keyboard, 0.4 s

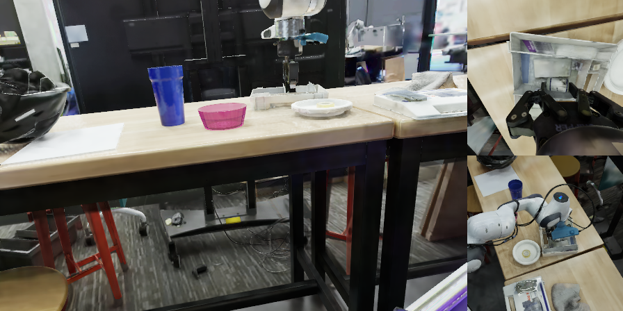R 170 140 1007, 0 100 2, 0 2 -100, 64. Camera 173, -3 32 95, 100 8 0

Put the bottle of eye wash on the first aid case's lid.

> x51
